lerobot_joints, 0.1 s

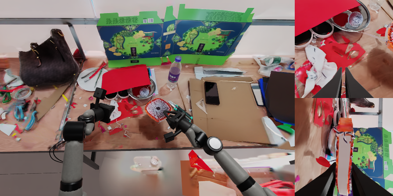R joints -10 35 -28 -105 -60 -15 -8, 589 -23 110, 69 69 -21, 15 15 98, 21. L joints -9 27 10 -116 18 68 -39, 611 229 139, 63 -48 -61, -44 -87 22, 5. Torso joints 600. Base. Camera 247 97 790, 54 -4 -84, -4 -100 3
{"right_j1.pos": -10.0, "right_j2.pos": 34.7, "right_j3.pos": -28.3, "right_j4.pos": -104.7, "right_j5.pos": -59.8, "right_j6.pos": -14.9, "right_j7.pos": -8.4, "right_grip.pos": 23, "left_j1.pos": -8.7, "left_j2.pos": 27.3, "left_j3.pos": 10.2, "left_j4.pos": -116.0, "left_j5.pos": 18.4, "left_j6.pos": 68.0, "left_j7.pos": -38.5, "left_grip.pos": 5, "t1.pos": 600.0, "forward.pos": 0.0, "left.pos": 0.0, "turn_left.pos": 0.0}

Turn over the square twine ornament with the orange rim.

{"right_j1.pos": -10.0, "right_j2.pos": 34.7, "right_j3.pos": -28.3, "right_j4.pos": -104.7, "right_j5.pos": -59.8, "right_j6.pos": -14.9, "right_j7.pos": -8.4, "right_grip.pos": 8, "left_j1.pos": -8.8, "left_j2.pos": 27.3, "left_j3.pos": 10.2, "left_j4.pos": -116.0, "left_j5.pos": 18.5, "left_j6.pos": 68.0, "left_j7.pos": -38.5, "left_grip.pos": 5, "t1.pos": 600.0, "forward.pos": 0.0, "left.pos": 0.0, "turn_left.pos": 0.0}
